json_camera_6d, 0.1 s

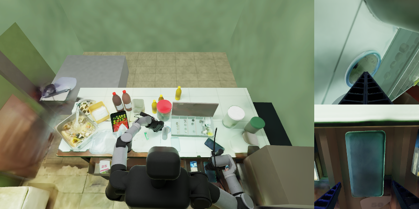R 456 542 1287, 2 51 86, 100 -1 -2, 87. L 73 228 1439, 64 31 70, 64 -71 -28, 2. Camera 1337, -2 -57 -82
{"right": {"position": [0.456, 0.542, 1.287], "rotation": [0.001, -0.860, 0.511, 1.000, -0.011, -0.021], "gripper": 0.087}, "left": {"position": [0.073, 0.228, 1.439], "rotation": [-0.416, -0.630, 0.655, 0.644, -0.713, -0.276], "gripper": 0.002}}

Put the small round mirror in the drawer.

{"right": {"position": [0.457, 0.542, 1.288], "rotation": [0.001, -0.860, 0.511, 1.000, -0.011, -0.021], "gripper": 0.086}, "left": {"position": [0.073, 0.233, 1.443], "rotation": [-0.416, -0.627, 0.659, 0.642, -0.715, -0.275], "gripper": 0.002}}
